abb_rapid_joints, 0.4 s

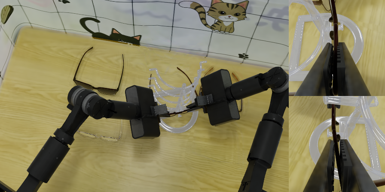R joints -70 102 108 -69 22 105 -122, 501 -114 80, -18 66 -73, 93 37 9, 6. L joints 63 98 110 69 -30 -68 -127, 466 -36 70, 29 -58 -76, -93 -35 -9, 5. Camera 71 -53 1326, 33 7 -94, 19 -98 0
T_ROB_R: MoveAbsJ [-70.0,101.7,107.8,-69.1,22.2,105.0,-121.8], vmax, fine, tool0;
T_ROB_R: g_MoveTo 6.2;
T_ROB_L: MoveAbsJ [62.9,98.0,110.4,69.5,-29.7,-67.7,-127.4], vmax, fine, tool0;
T_ROB_L: g_MoveTo 4.6;

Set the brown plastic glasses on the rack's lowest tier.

T_ROB_R: MoveAbsJ [-69.5,100.2,106.3,-66.6,23.8,103.3,-121.7], vmax, fine, tool0;
T_ROB_R: g_MoveTo 2.0;
T_ROB_L: MoveAbsJ [62.3,96.8,112.1,68.2,-31.3,-65.7,-127.6], vmax, fine, tool0;
T_ROB_L: g_MoveTo 0.0;
